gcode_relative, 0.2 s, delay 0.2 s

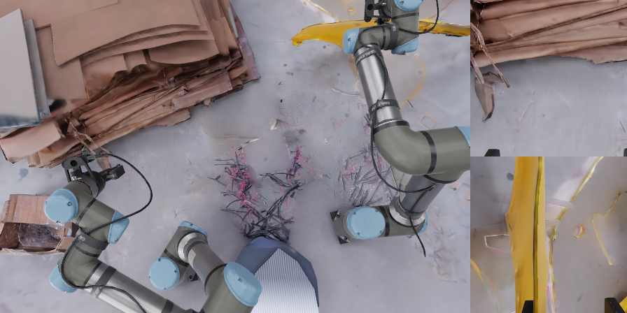R 737 -656 329, 49 -16 -86, 83 -20 52, 55. L 375 436 428, 51 1 -86, 1 -100 -1, 88. Camera 46 -30 1387, 26 4 -96, -24 -97 -10

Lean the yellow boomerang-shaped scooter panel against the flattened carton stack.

T1 G91 G1 X-13.5 Y-17.7 Z6.4 A3.4 B-2.8 C0.6 S42.2
